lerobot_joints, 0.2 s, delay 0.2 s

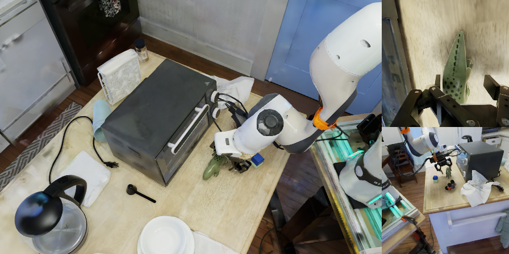R joints -12 12 -8 -147 -61 172 -5, 463 -129 35, 22 -22 -95, -67 67 -31, 73. Camera 636 334 955, -8 -56 -83, -99 14 0
{"j1.pos": -12.3, "j2.pos": 12.3, "j3.pos": -8.2, "j4.pos": -146.9, "j5.pos": -61.1, "j6.pos": 172.4, "j7.pos": -5.1, "grip.pos": 83}

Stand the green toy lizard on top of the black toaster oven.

{"j1.pos": -30.1, "j2.pos": 13.2, "j3.pos": 12.7, "j4.pos": -143.5, "j5.pos": -17.2, "j6.pos": 160.1, "j7.pos": -49.0, "grip.pos": 95}
